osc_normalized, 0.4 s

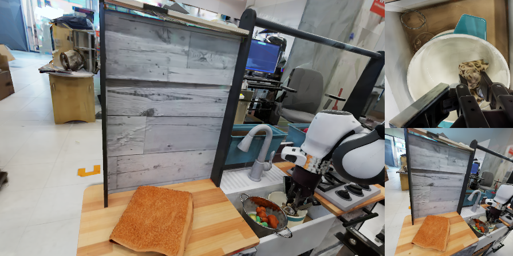R 566 -71 77, 0 -1 -100, -99 14 0, 23. Camera 261 481 514, 84 -38 -38, -35 -92 15

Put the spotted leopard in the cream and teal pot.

[-0.001, 0.003, -0.076, 0.001, 0.006, -0.005, 0.99]
